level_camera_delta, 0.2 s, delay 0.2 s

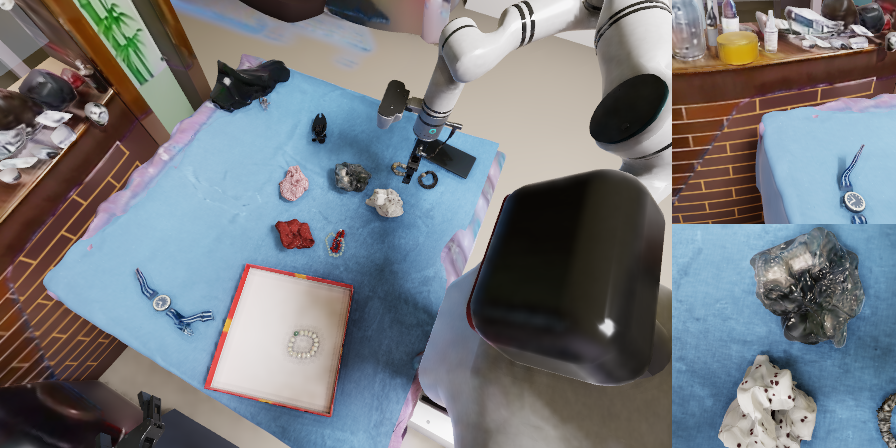R 185 648 431, -3 100 -2, 32 3 95, 63. L -300 524 -84, -61 57 54, 66 -1 75, 64. Camera 756, 0 92 40, 100 0 0

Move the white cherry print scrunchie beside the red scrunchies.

R510493452501493496501
